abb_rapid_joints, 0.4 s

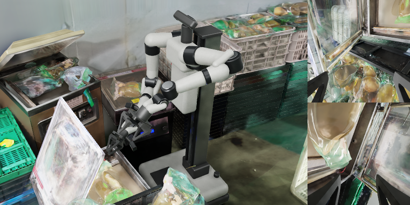R joints 3 7 -48 -91 -101 17 -21, 537 130 736, 82 41 -39, 24 38 89, 49. L joints -36 107 -31 -131 11 17 -26, 522 375 1025, 70 3 -71, -71 -3 -70, 89. Torso joints 560. Base. Camera 894 1384 1916, -36 -74 -56, -90 44 0
T_ROB_R: MoveAbsJ [2.6,7.1,-48.1,-91.1,-100.7,16.9,-20.8], vmax, fine, tool0;
T_ROB_R: g_MoveTo 48.6;
T_ROB_L: MoveAbsJ [-35.9,107.2,-31.2,-130.9,10.6,17.4,-26.0], vmax, fine, tool0;
T_ROB_L: g_MoveTo 89.1;
Set_torso [560.0];
Set_base [0.0,0.0,0.0];

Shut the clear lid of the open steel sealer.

T_ROB_R: MoveAbsJ [1.8,14.0,-49.7,-112.0,-99.5,23.3,-39.6], vmax, fine, tool0;
T_ROB_R: g_MoveTo 49.4;
T_ROB_L: g_MoveTo 89.6;
